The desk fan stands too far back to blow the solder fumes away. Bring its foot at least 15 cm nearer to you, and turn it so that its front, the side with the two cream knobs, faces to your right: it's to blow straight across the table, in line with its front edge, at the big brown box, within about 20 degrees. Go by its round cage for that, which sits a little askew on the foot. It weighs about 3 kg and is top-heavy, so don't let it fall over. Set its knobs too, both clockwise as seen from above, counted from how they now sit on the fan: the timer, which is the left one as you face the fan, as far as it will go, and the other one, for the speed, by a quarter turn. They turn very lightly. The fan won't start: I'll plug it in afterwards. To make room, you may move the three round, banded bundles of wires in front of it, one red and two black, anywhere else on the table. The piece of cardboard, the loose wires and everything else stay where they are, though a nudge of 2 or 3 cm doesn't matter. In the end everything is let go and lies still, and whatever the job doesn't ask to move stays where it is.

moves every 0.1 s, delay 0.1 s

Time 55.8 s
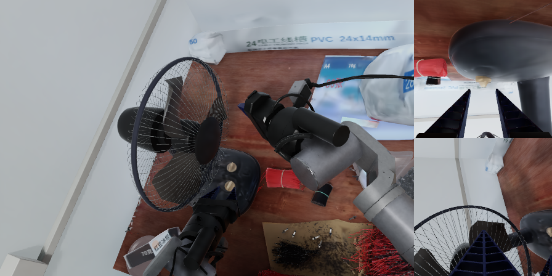C555 R454667366442534574520594473000e531645258 L428725337513564575401500517044e372684235

L521471469491491501500
L518479482496494499500e520505510
L507493496e499501512
L498500502
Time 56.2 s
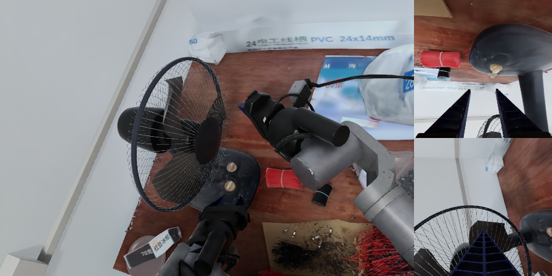C555 R454667366442534574520594473000e531645258 L434717328507570571400502508044e381686235

hold
L498501501
L498501500
hold
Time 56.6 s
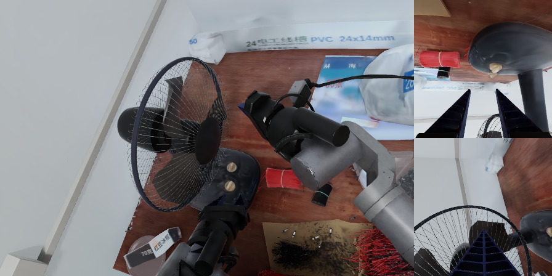C555 R454667366442534574520594473000e531645258 L434717328506570571400501508044e380686236

hold
hold
hold
hold
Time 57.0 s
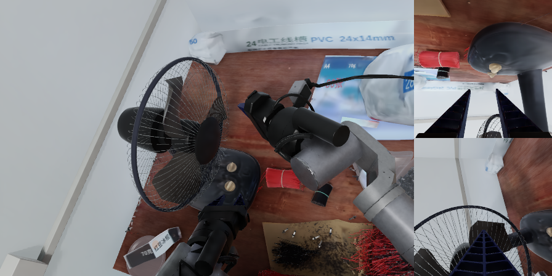C555 R454667366442534574520594473000e531645258 L434717328506570571400500508044e380686236

hold
hold
hold
hold
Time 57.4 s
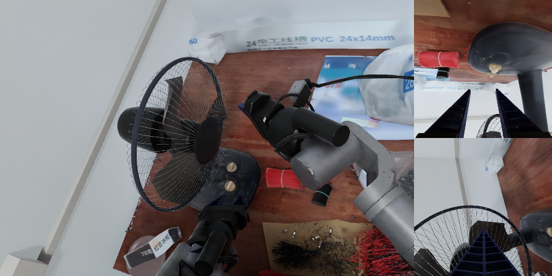C555 R454667366442534574520594473000e531645258 L434717328506570571400500508044e380686236

hold
hold
hold
hold
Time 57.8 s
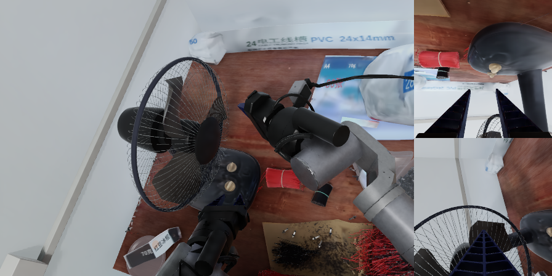C555 R454667366442534574520594473000e531645258 L434717328506570571400500508044e380686236

done
